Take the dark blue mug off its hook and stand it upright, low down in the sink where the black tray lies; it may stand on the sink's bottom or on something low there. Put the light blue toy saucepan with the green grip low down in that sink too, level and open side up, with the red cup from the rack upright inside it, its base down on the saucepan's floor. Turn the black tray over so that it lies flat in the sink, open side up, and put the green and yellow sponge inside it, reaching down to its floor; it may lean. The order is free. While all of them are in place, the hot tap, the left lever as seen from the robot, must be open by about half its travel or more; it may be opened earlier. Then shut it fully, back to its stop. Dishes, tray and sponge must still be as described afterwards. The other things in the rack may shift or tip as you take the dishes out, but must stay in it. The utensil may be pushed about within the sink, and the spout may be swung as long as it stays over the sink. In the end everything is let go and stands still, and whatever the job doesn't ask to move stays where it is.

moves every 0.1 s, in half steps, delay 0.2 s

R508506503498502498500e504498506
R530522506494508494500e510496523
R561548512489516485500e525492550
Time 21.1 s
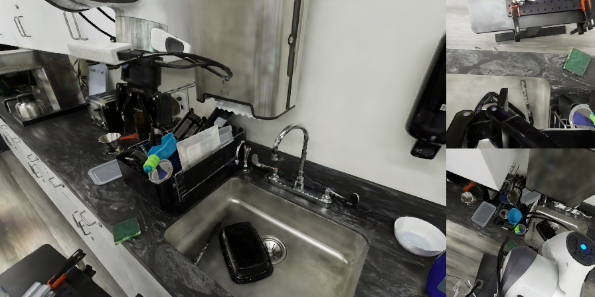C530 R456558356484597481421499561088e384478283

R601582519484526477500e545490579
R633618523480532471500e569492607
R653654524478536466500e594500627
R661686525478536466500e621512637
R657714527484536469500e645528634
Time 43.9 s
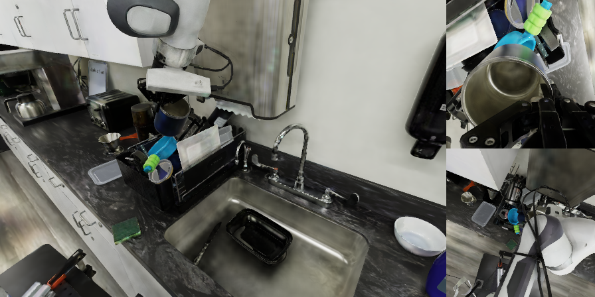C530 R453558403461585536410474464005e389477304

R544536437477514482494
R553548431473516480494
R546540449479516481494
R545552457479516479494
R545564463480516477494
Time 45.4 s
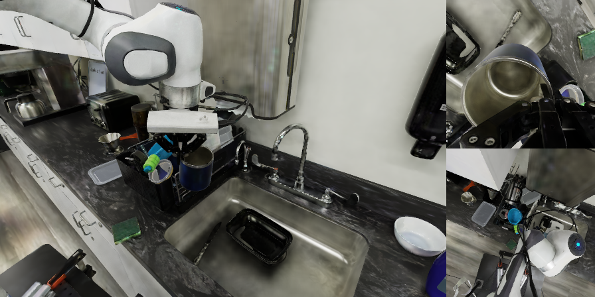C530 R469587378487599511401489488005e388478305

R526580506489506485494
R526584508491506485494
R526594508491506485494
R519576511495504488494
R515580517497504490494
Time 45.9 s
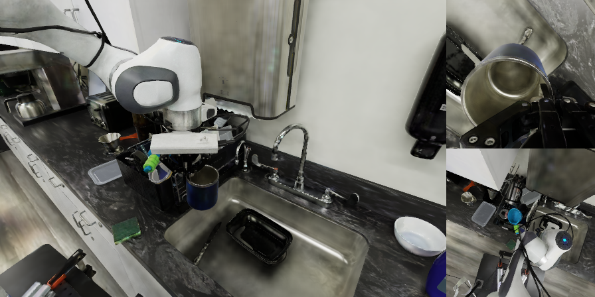C530 R472601375494600503400494493005e394478307

R515584519499504490494
R513594521499502490494
R508576523499502490494
R506582526501500492494
R504584528502500494494
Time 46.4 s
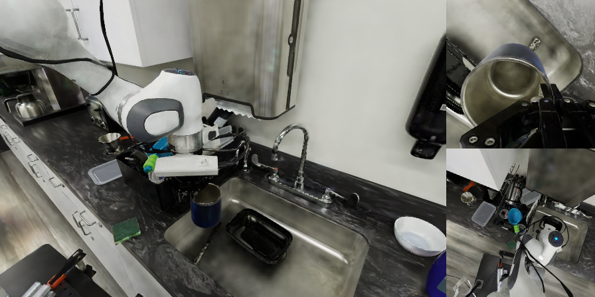C530 R474616373497600499400497496005e405480310

R504594528504500494494
R504578526504500494494
R502584526504500496494
R500588530504500494494
R498598534504498494494
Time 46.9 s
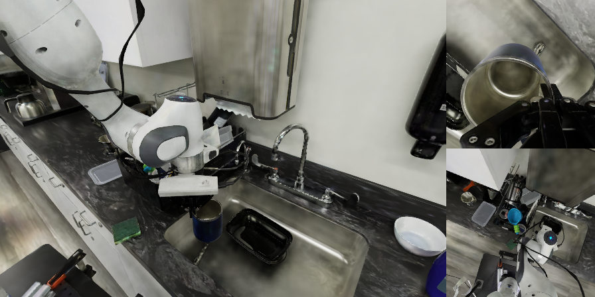C530 R474631372498600497400498496005e418484312

R495576538506498496494
R495580540506498496494
R501584540506500496494
R503588538506500494494
R499594538506498496494
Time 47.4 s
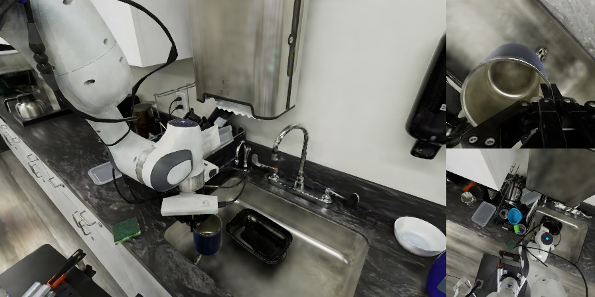C530 R473645371498600497400498496005e429490316

R497590538504498496494
R497582538504498496494
R499570540504498496494
R499556538506498496494
R498546536506498496494
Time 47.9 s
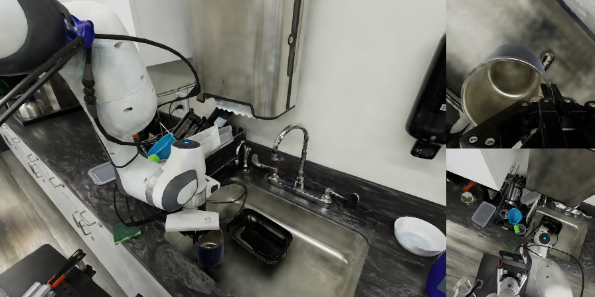C530 R473659371498600497400498497005e438498322

R498538534506498496494
R496534532504498496494
R494532534504498494494
R492526534504496494494
R492528534506496496494
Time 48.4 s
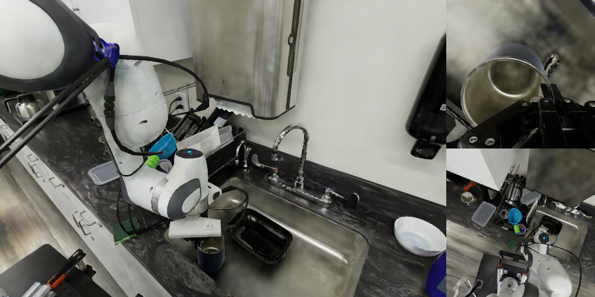C530 R474665372498600497400498497005e442503326

R492528532506498496494
R492526530506498496494
R492522530506498496494
R490518529504498496494
R490514531504496496494
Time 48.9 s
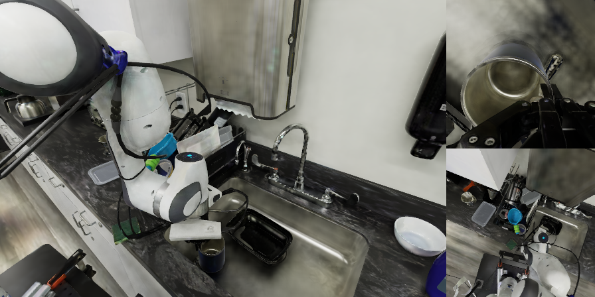C530 R474668372498600497400498497005e443505328

R490512531504496496494
R490512529504496496494
R490512523
R493510516
R496510506
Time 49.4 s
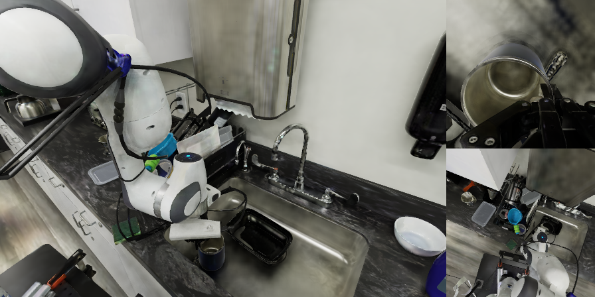C530 R474668375500600499400500496006e443506329

R496508500
R498508498
R496508498
R498504498
R500502498
R500502498500500500534
R500502498500500500534
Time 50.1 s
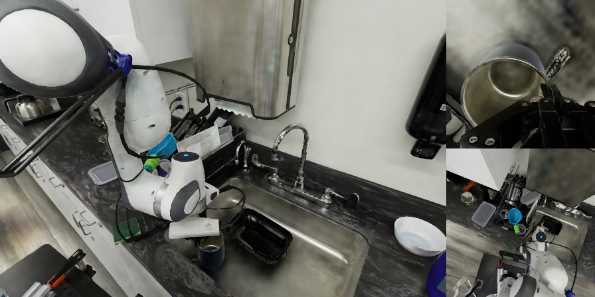C530 R474668376501600499400501495006e442506330

R500502498500500500533
R500500498500500500523
R502496498500500500513
R502494498
R502496498
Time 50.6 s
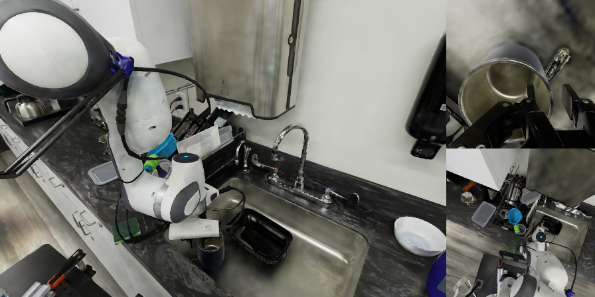C530 R473669376500600499400500495038e443507330

R500496498
R500496498
R500496498
R500496498
R500496498
R500496498
R500470498
R500446498
R496402496
R489368489498502500500
R481344483498502498500
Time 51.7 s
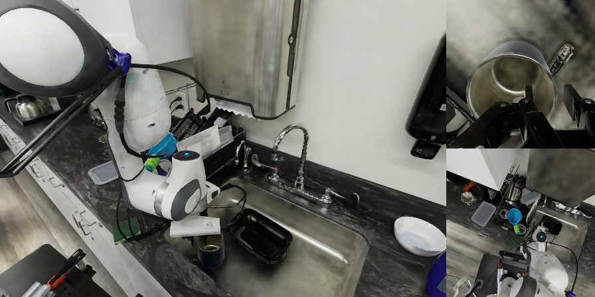C530 R475666378502600501400502496039e441504328

R474332474496502496500
R466330468497502492505
R460330465497502492505
R458332463499502490506
R461334461499502490500
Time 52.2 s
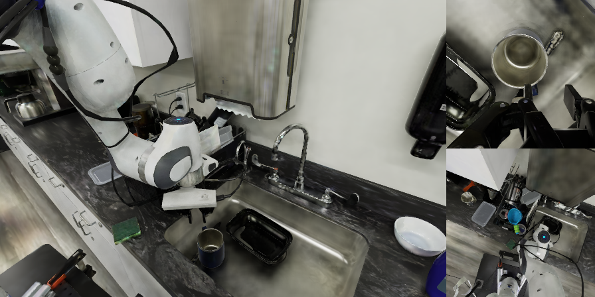C530 R475640379505600503400505500042e425489318

R463336461499504488500
R465338462499504488500
R458340471499504486505
R451342481501504486505
R430354501501504486506
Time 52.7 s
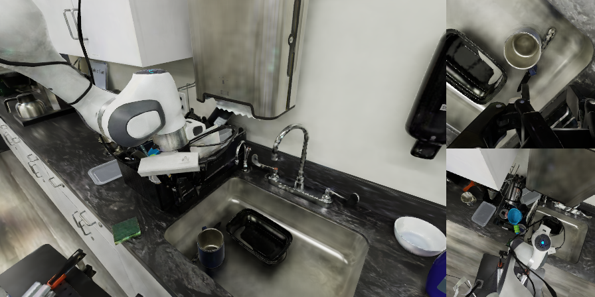C530 R472611377513599504401512505047e395479307

R413364516503504486500
R404404532503504488500
R401440541503506490500
R403470546500508494500
R430490529500506498500
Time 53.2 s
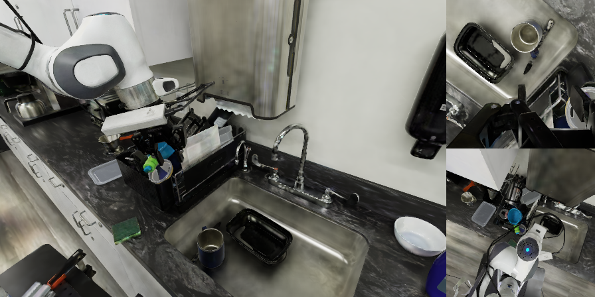C530 R461585380523597505403522508053e369480297

R434502534
R431506539500506500500
R423510549
R431506545
R439502544502504500500
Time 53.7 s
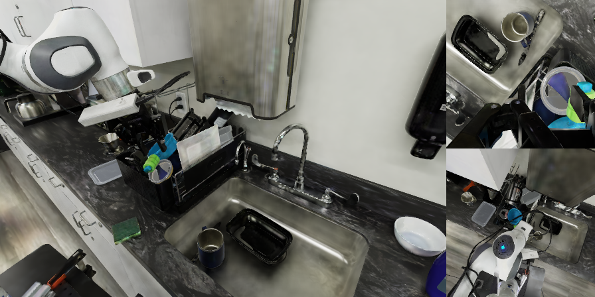C530 R449583388527596505404527511053e362482295

R447500539
R451500537
R456500533502504502500
R460500529
R464500528
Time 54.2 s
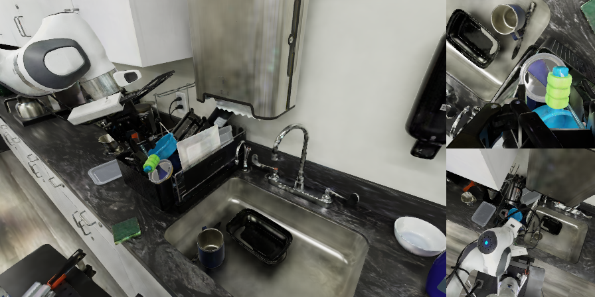C530 R441584394530595505405529512053e360483296

R466500524
R468502524
R468502522500502504500
R468504524
R473502520
